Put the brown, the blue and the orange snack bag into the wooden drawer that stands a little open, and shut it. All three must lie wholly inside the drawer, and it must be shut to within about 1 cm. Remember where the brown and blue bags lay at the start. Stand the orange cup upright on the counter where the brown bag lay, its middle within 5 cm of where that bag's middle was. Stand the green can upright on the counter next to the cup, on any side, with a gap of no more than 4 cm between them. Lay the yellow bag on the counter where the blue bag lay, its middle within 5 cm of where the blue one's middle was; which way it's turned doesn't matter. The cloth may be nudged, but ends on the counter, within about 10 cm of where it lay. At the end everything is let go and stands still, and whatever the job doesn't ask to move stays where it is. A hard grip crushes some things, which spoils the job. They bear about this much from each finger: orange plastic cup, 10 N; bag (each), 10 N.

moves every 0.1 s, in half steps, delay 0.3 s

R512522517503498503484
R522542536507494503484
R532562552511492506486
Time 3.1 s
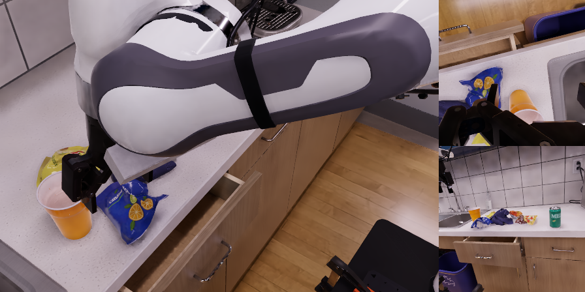C545 R466632355487599499427489432087e586545315

R544572564515488507479
R548574567515488507483
R550570566517488508486
R551568564517488508479
R551566564517486508483
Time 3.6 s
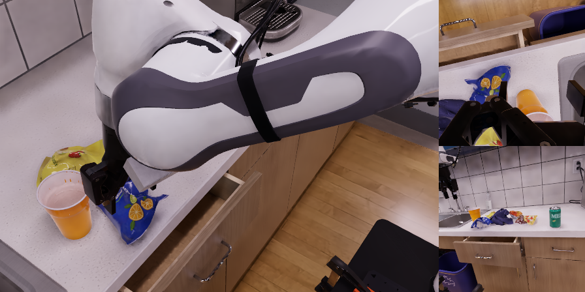C545 R469640361484599502429490430063e586545316

R551564562517486508486
R549564563519486508479
R548566562519486508484
R545566559518486507483
R540572558517486508470
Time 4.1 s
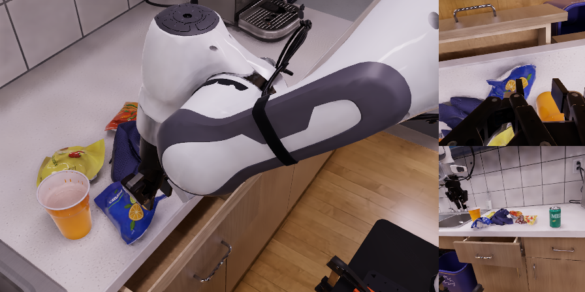C545 R476654372480598509434493425037e586545317

R537576559517486508479
R531566551515488507480
R526574544512490504488
R521578540509492502500
R517580539507492501500
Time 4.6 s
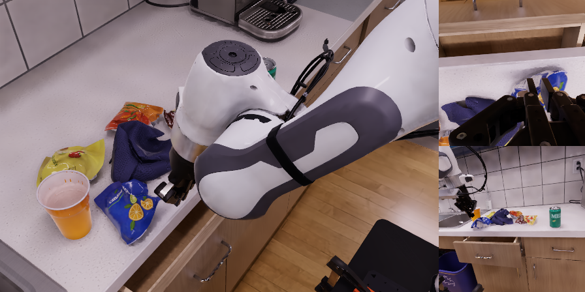C545 R483667382474595516439497421008e583545320

R509590533506494499500
R500596528503496500500
R494600523
R494578521
R492570519
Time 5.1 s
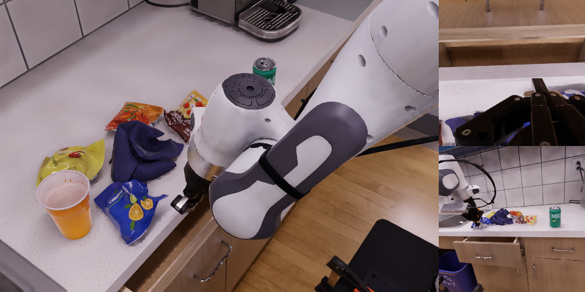C545 R486681388472594519442499419000e574546328

R489558520
R489552520504496501500
R489540517504496501500
R489536514504496501500
R490530512503496500500
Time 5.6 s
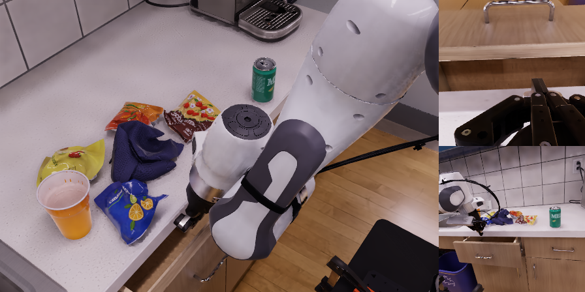C545 R486695389472594518441499419000e561550338

R491526511
R491522511
R491520511
R492520509504496501500
R494520511504496501500
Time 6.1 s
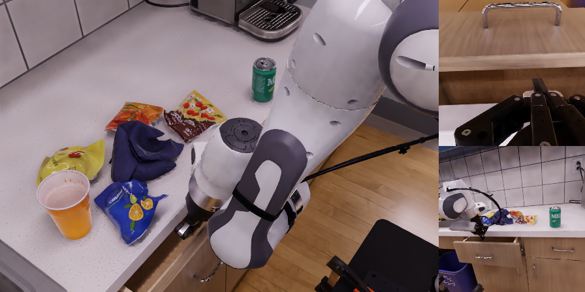C545 R486701390473594519441499419000e555553342

R495516509
R495510509
R494504511
R494500511
R495498509
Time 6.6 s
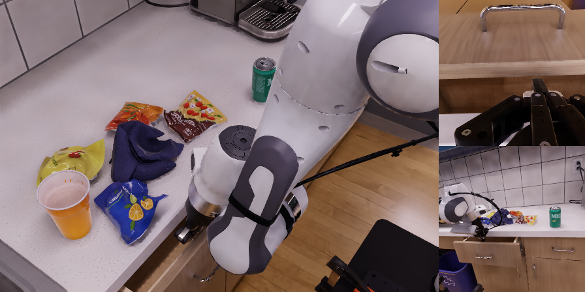C545 R486705390473594519441499419000e551555345

R497498507
R497500503
hold
hold
hold
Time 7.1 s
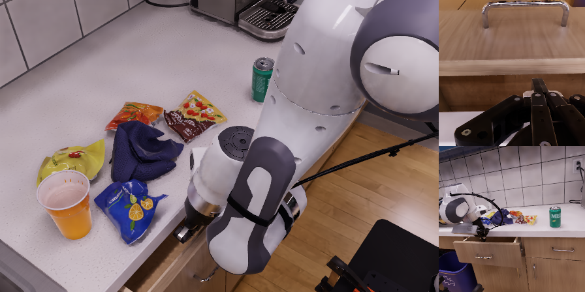C545 R485705391472594520442500418000e551555345

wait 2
R516500490
R532500480
R556500463495500493500
R577498446490500487500
R592492438485500480500
R610494424480500474500
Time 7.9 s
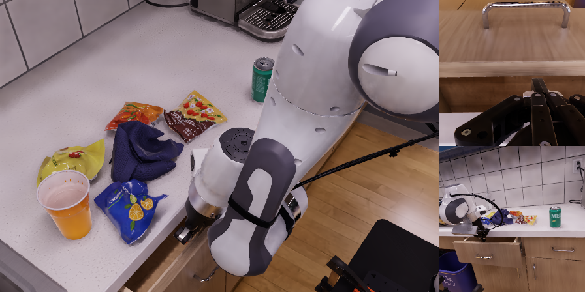C545 R486706390472594520443500418000e551555345

R610492424481500472500
R615492421480500471500
R617490419478502470500
R606490426480504474500
R607490425480504474500
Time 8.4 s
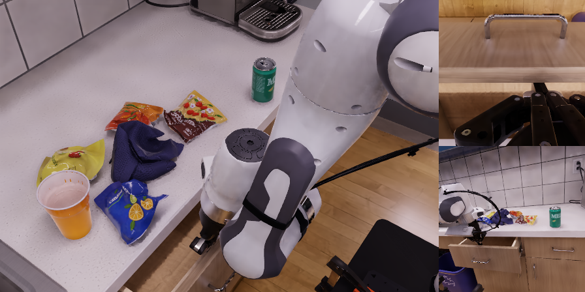C545 R496707383481597513444501417000e556552342

R605488428482504475500
R599488431482504475500
R581488445487504481500
R572486450488504483500
R564486456490504487500
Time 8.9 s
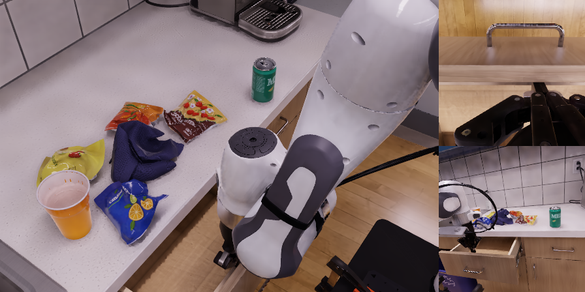C545 R510707374496600503444500417000e563549337

R561488459490504487500
R557488461492504488500
R553488463492504488500
R550488466492504488500
R549488468493504489500
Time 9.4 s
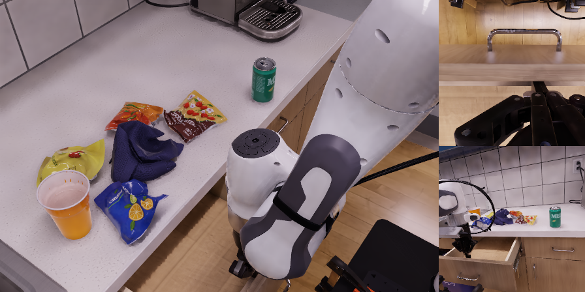C545 R518707368504600498444500417000e567547334

R546488468493504489500
R546490468493504489500
R543490473493504492500
R539490475495504493500
R533490478497504495500
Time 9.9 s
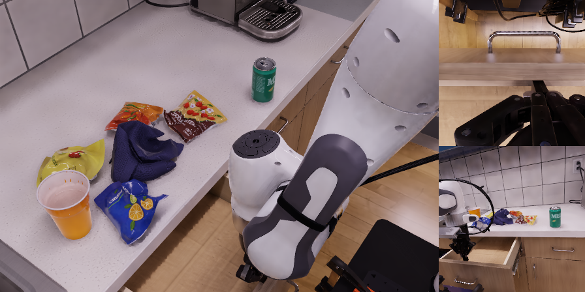C545 R522707365508600495444500417000e569547333

R532488480497504495500
R531488481497504495500
R531488481497504495500
R528490481
R521492486
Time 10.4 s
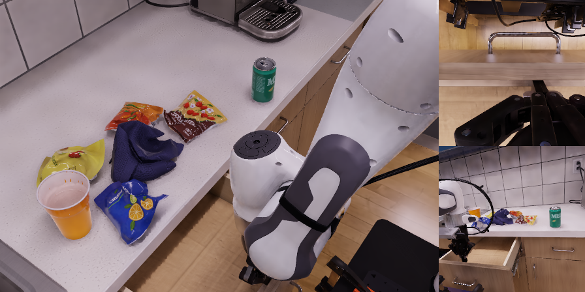C545 R523707364510599494444500417000e570546332

R511494493
hold
R495500503
R491502505
R491502505
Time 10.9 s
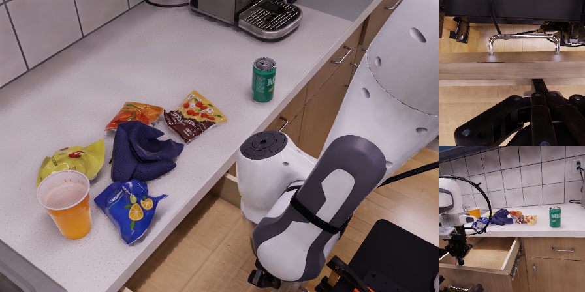C545 R527705362512599492443500418000e573546330

R491502505
R491502505
R491502505
R491502505
R491504505
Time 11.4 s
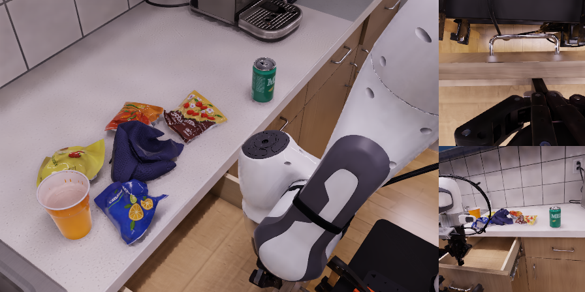C545 R528705362512599492442500418000e574545329

R492504504
R495504503
R496504502
R499504502
hold
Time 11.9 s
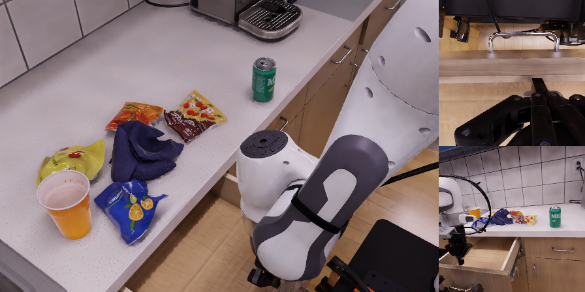C545 R527705362512599492443500418000e574546329

hold
hold
hold
hold
hold
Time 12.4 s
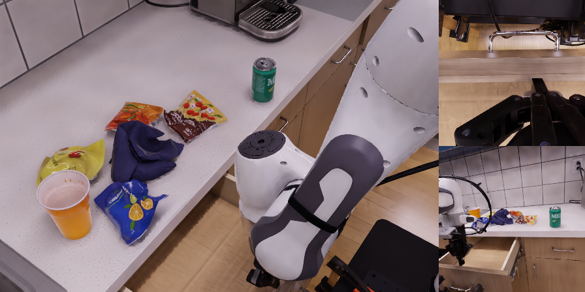C545 R527706362512599492443500418000e573546330

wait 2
R475468518502500504500
R448436535503500505500
R431398547505500509500
R430372549505500509500
R443370536505512507500
R459378526503524505500
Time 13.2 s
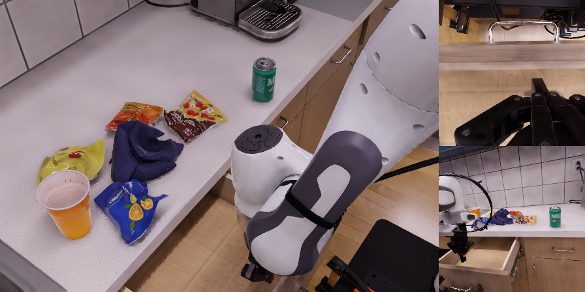C545 R522703365510599494443500418000e574546329

R469390516503536503500
R474398510500546500500
R466406511500550500500
R459412513498552499500
R451428517498552499500
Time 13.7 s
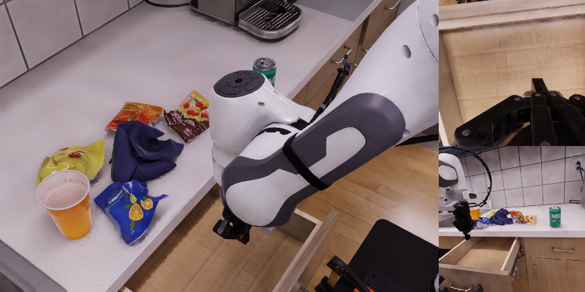C545 R511683373505600497433501426000e584545322

R446444518497554497500
R440460521497554497500
R434476524497554497500
R426488528495554496500
R421496531494554498500
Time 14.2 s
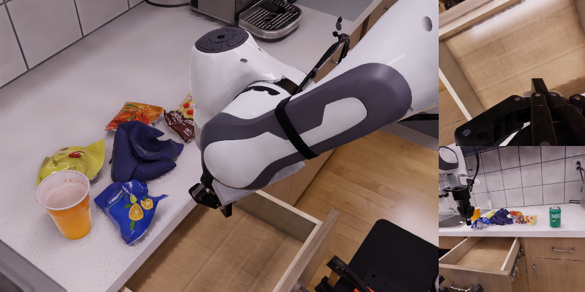C545 R503669378502600499413502451000e586545320

R415500534493554497500
R413502538493554497500
R410502538493554497500
R409504539495554496500
R409504539495554496500
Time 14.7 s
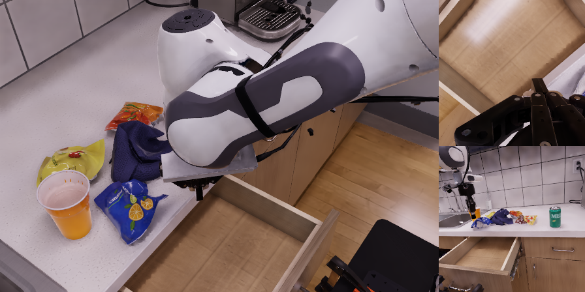C545 R490666385501600500401501484000e577545325

R409504539495554496500
R411502544497554495500
R412502545497554495500
R412502545498554493500
R412504542498552493500
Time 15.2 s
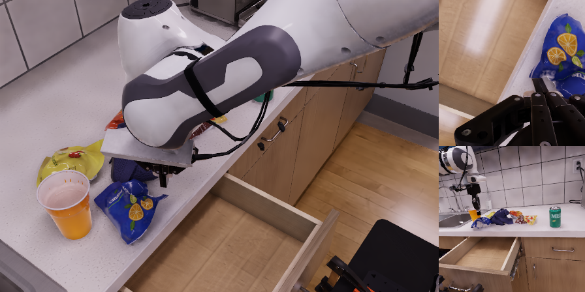C545 R474666392498600499402499519000e565548335

R415504539498552493500
R419504537498552493500
R423504538498550493500
R430504536501546493500
R446504528501534493500
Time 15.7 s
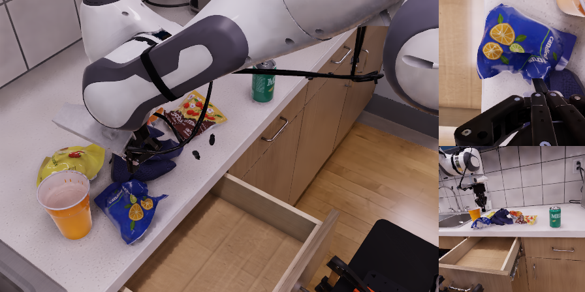C545 R459666401497600499414498551000e554553343

R456504523501526493500
R464502519499520492500
R469500516499516492500
R473500514501514493500
R477502512501510493500
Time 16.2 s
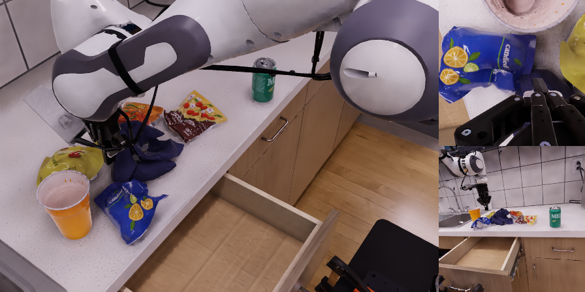C545 R448667406497600500430498571000e546559348

R480502509501510493500
R482502509501508493500
R484502507501508493500
R485502506501508493500
R492500504501504493500
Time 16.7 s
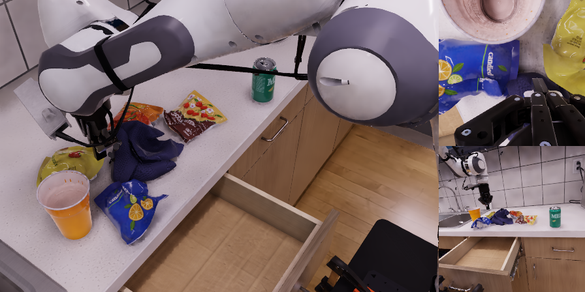C545 R443667409497600500437498577000e542562350

R497500500501502493500
R501500498501500493500
R503500497501500493500
R504500495499500492500
R504500495499498492500
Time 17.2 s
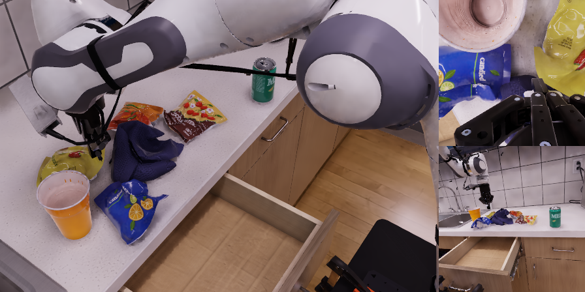C545 R440667411497600500440498580000e540564351

hold
hold
hold
hold
hold
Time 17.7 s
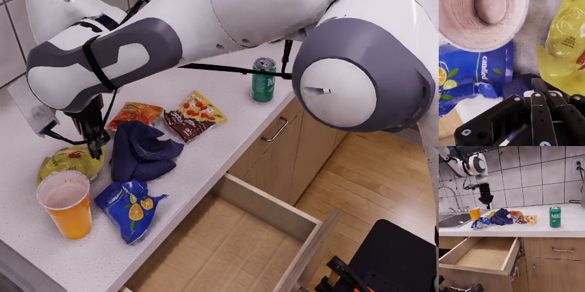C545 R441667410500600500439500580000e539565351

hold
hold
hold
hold
R502530494
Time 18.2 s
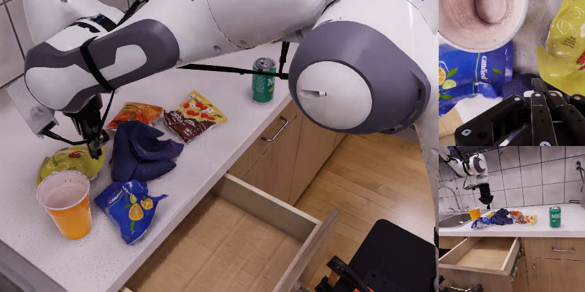C545 R441667410501600500439501579000e538565351

R502560491
R503582487
R500600490
R499604492
R499576494
R500562497
R498550499503500505500
R506532487501496508500
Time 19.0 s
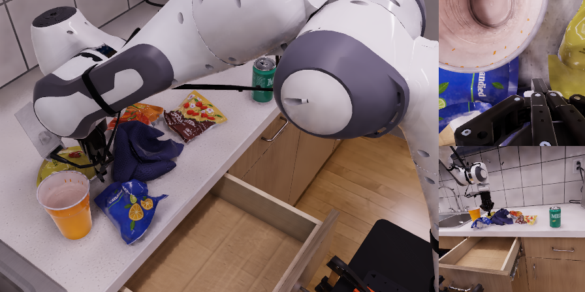C545 R441681409503600499439503579000e535569353

R513518472498490512500
R521506455492478517500
R528496440485468521500
R534488432480462525500
R542482436477462525500
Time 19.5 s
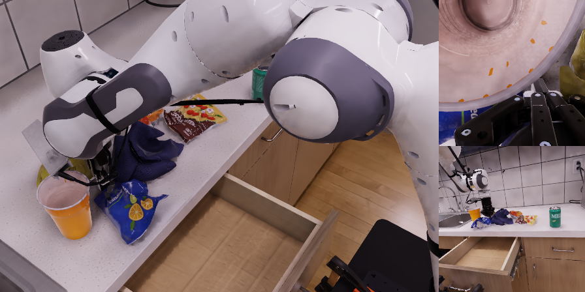C545 R441690408501600499437502578000e534571354

R539482449484472520500
R535482454484474520500
R528484456484476520500
R522486456482476519500
R522488464487480516500
